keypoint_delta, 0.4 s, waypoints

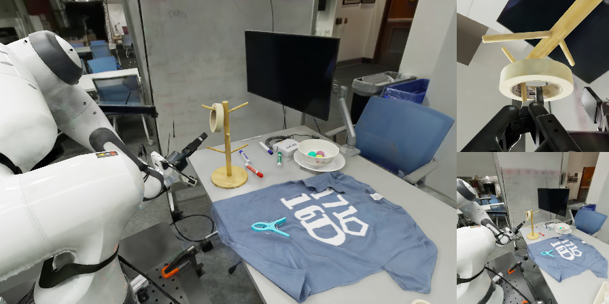R -121 412 839, 67 -39 63, -35 58 73, 47. Camera 637, -3 50 87, 100 5 0

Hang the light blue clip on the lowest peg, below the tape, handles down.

R514467446553605463554608448
